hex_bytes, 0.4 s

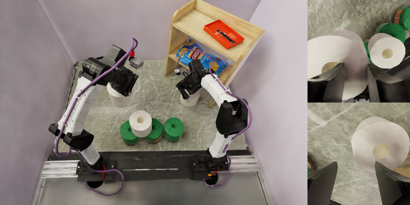R 223 834 555, -23 92 32, 74 -5 67, 66. L -108 624 429, 32 85 42, 80 0 -60, 35. Camera 976, 2 86 51, 100 -2 0

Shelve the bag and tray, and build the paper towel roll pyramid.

7F482C8668008247F5378800800800800800800C07
